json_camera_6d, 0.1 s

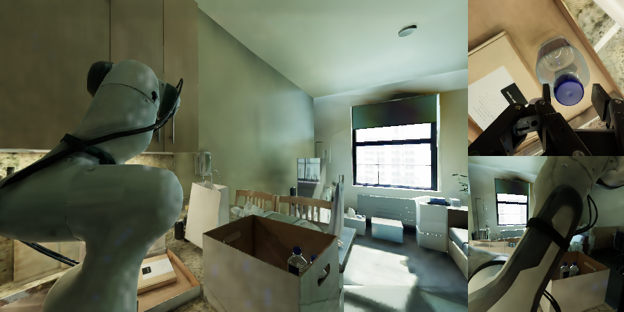R -491 376 784, 0 100 -1, -100 0 -2, 48. Camera 541, -1 -100 1
{"arm": {"position": [-0.491, 0.376, 0.784], "rotation": [0.025, -0.009, -1.000, -1.000, 0.004, -0.025], "gripper": 0.048}}

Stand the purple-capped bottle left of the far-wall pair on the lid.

{"arm": {"position": [-0.487, 0.361, 0.781], "rotation": [0.025, -0.015, -1.000, -1.000, 0.006, -0.025], "gripper": 0.048}}
